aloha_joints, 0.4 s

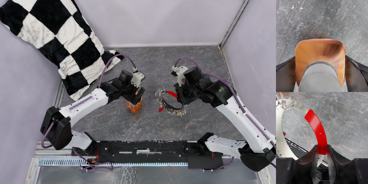R joints 37 63 76 -68 1 4, 189 -160 245, 46 35 -82, 55 -83 -4, 17. L joints -40 81 59 -28 4 1, 265 63 134, 44 -48 -76, -69 -72 6, 74. Camera -167 14 956, 48 3 -88, 1 -100 -3
[-0.702, 1.413, 1.033, -0.489, 0.075, 0.015, 0.85, 0.646, 1.107, 1.330, -1.183, 0.015, 0.076, 0.20]

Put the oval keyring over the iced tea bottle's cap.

[-0.715, 1.429, 0.980, -0.367, 0.000, 0.013, 0.39, 0.646, 1.107, 1.330, -1.183, 0.016, 0.076, 0.00]
